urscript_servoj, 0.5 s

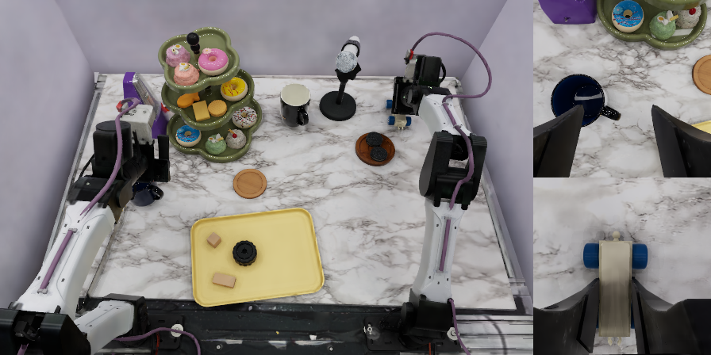R joints -7 143 121 -23 -3 -5, 624 -368 37, 70 -1 -71, -2 -100 0, 31. L joints -5 63 51 -23 0 0, 329 277 191, 81 -7 -58, -9 -100 -1, 71. Camera -165 16 955, 51 0 -86, 1 -100 0
servoj([-0.1157, 2.5024, 2.1123, -0.3971, -0.0604, -0.0808]) # right
rq_move(161) # right
servoj([-0.0855, 1.0910, 0.8926, -0.4002, 0.0039, -0.0006]) # left
rq_move(44) # left

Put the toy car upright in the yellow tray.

servoj([-0.0637, 2.2080, 1.8448, -0.4142, -0.0509, -0.0663]) # right
rq_move(255) # right
rq_move(41) # left
